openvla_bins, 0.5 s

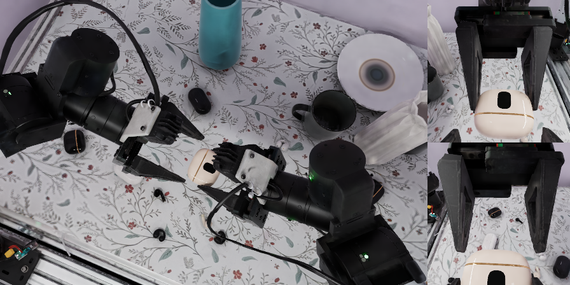R 1 41 515, -86 -25 45, 39 -89 25, 54. L -41 20 514, 85 45 27, -39 88 -26, 65. Camera 757, 0 -27 -96

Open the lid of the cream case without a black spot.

128 128 128 128 128 128 135 133 130 130 127 127 131 179
